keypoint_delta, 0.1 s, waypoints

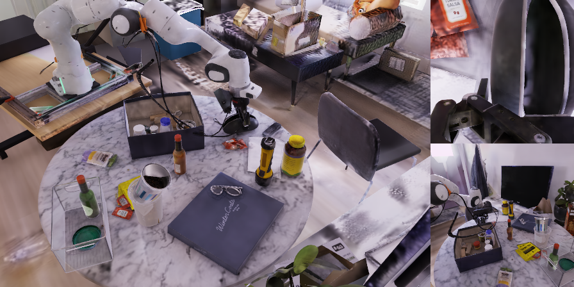R 126 939 1232, 11 99 2, -25 1 97, 88. Camera 972, 0 65 76, 100 0 0

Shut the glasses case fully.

R498497502487501546510498458
